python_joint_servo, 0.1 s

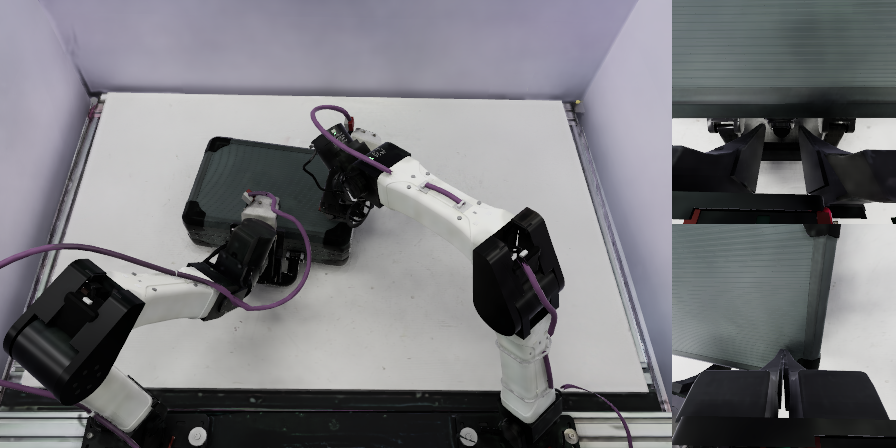R joints 39 116 98 -44 10 49, 376 3 116, 47 17 -86, -15 -95 -27, 0. L joints -36 90 34 14 -20 -17, 323 134 36, 77 -13 -63, -17 -99 0, 43. Camera -164 9 954, 52 -1 -85, 0 -100 1
right.servo_j([0.681, 2.030, 1.714, -0.761, 0.176, 0.863])
right.gripper.move(0.000)
left.servo_j([-0.627, 1.568, 0.597, 0.239, -0.352, -0.299])
left.gripper.move(0.043)

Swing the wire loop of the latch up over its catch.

right.servo_j([0.680, 2.041, 1.711, -0.768, 0.190, 0.860])
left.gripper.move(0.042)
